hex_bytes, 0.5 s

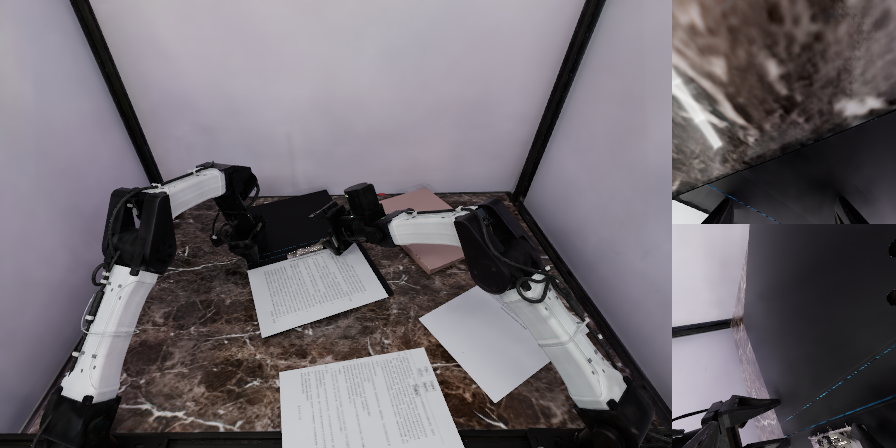R -57 597 697, -71 47 52, 37 88 -30, 78. L -222 641 658, 26 97 -2, 17 -2 99, 59. Camera 657, -2 64 77, 100 2 0

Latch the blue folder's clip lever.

8337E28298058037FD3087FF7F780A80F80A7FA641
